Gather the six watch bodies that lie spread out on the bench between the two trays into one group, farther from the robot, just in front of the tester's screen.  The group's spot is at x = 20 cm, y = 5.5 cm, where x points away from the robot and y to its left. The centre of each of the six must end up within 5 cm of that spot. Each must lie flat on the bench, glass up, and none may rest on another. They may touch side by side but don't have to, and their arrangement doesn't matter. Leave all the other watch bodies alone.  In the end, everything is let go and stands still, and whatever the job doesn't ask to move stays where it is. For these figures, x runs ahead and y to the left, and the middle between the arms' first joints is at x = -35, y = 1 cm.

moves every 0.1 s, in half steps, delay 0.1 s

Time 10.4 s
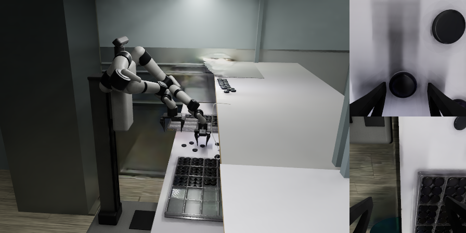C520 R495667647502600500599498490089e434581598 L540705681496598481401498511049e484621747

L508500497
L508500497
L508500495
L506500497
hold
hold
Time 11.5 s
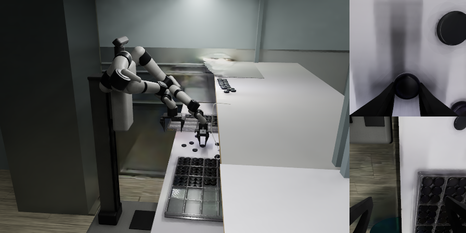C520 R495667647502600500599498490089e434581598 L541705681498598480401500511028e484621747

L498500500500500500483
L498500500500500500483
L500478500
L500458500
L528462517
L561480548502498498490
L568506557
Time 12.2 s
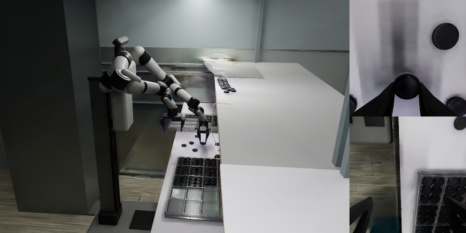C520 R495667647502600500599498490089e434581598 L545700682499598479401501511028e485619748

L557516546502498498490
L528520521
L505514493
L496510482
L497510490
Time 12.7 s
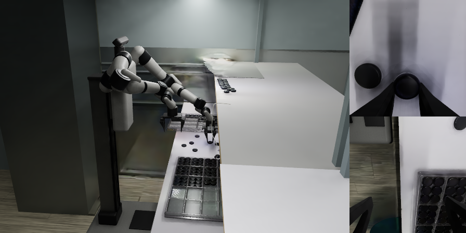C520 R495667647502600500599498490089e434581598 L553704690500598480400502510028e485618746

L502504500
hold
hold
hold
L502500500500500498514
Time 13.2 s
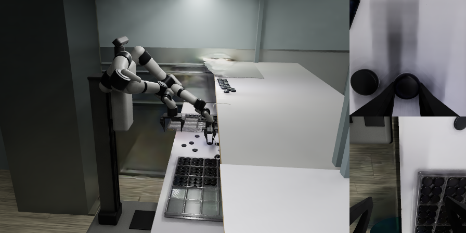C520 R495667647502600500599498490089e434581598 L553705689500598480401502510028e485619745

L502500500500500498512
L502500500500500498510
hold
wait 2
L498480500
L498458500
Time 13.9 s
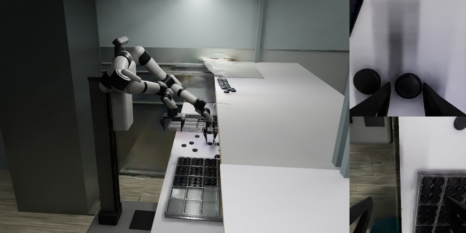C520 R495667647502600500599498490089e434581598 L553704688501598479401503510038e485618747

L491460513
L490472537
L469488570504498504500
L455492589
L449496602
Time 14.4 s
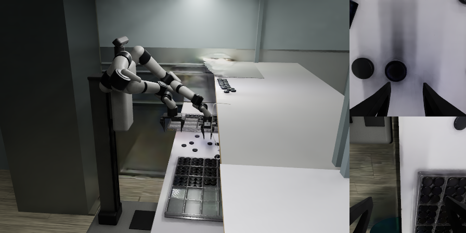C520 R495667647502600500599498490089e434581598 L546698695499598478401502513038e483615759

L453498606504496502500
L454506595
L455510585
L468512558
L480512536500500502500
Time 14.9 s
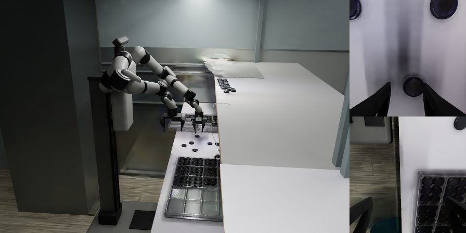C520 R495667647502600500599498490089e434581598 L535699717499598481401501510038e476611776

L492506517
L496502502
hold
L500498496
L500498496
L500498496
L500498496
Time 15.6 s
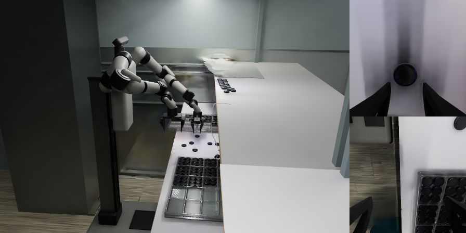C520 R495667647502600500599498490089e434581598 L535700719498598481401500510038e474611779

hold
hold
hold
L501504494500500500512
L505506489500500500512
L507508489500500500507
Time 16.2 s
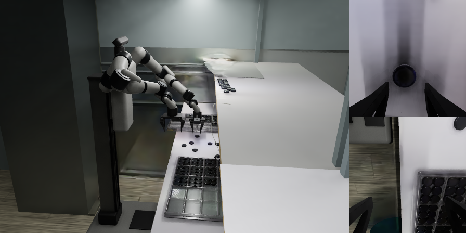C520 R495667647502600500599498490089e434581598 L534700718498598480401500511049e474611779

L505510493
L504518500
L502522502
L502520502
L504514502
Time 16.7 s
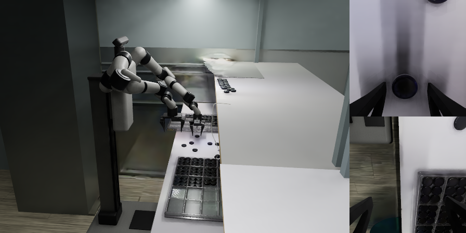C520 R495667647502600500599498490089e434581598 L534704717497598480401499511049e475613777

L506506501
L504502502
L506500503
L506500501
L504500502
L504500504
L504500504
L504500504
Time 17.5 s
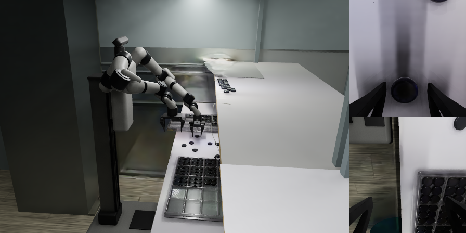C520 R495667647502600500599498490089e434581598 L535705717497598480401499511049e475614776

hold
hold
hold
L500500498500500500461
L500500498500500500461
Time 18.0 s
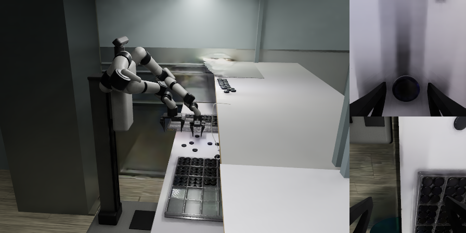C520 R495667647502600500599498490089e434581598 L535705717497598481401500511043e475614776

L500500500500500500474
L500500500500500500483
L500500500500500500483
L500500502500500500483
L500478502
L500458502
L508460485
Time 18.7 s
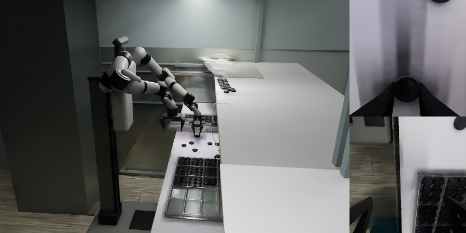C520 R495667647502600500599498490089e434581598 L534702715498598479401500512028e476614775

L525472487502498498490
L545488467502498496490
L560492443499498492490
L570492426497500490490
L572494424497500490490
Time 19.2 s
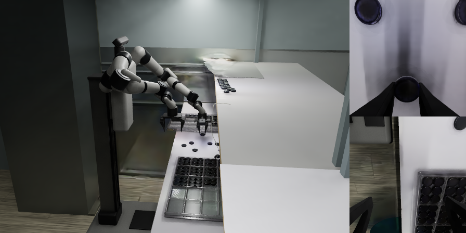C520 R495667647502600500599498490089e434581598 L545699710503598480401505509028e479614769

L565502431499500494490
L555504434499502494490
L537508448
L522512463498502498490
L508518483
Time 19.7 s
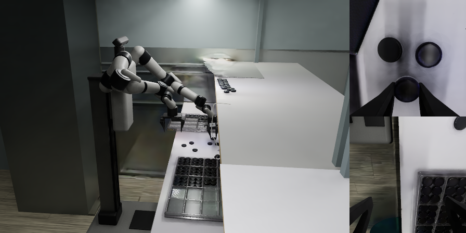C520 R495667647502600500599498490089e434581598 L560701696510597480401512508028e485618752

L501520494
L496520496
L498514496
L499504494
L502498496
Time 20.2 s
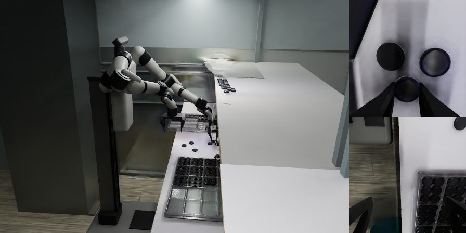C520 R495667647502600500599498490089e434581598 L561705696510597480401512508028e485619748

hold
hold
L502500498500500500514
L502500500500500500512
L500498498498500500510
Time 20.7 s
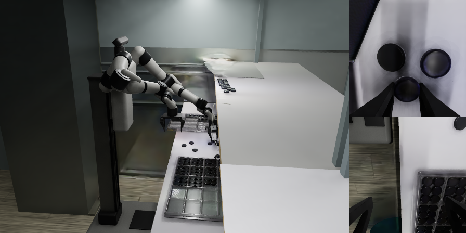C520 R495667647502600500599498490089e434581598 L561705696510597480401512508038e485619747

hold
hold
hold
L500480498
L500458500
L482464500
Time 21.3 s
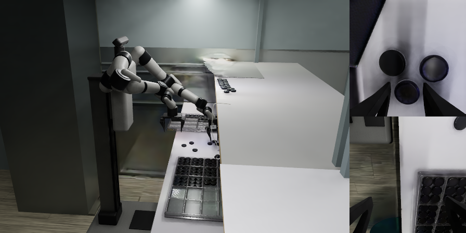C520 R495667647502600500599498490089e434581598 L560701692510597477401512509039e485618749

L469480509504498504500
L432494505505500508500
L405500500503500512500
L393502497503500512500
L398506501503500510500
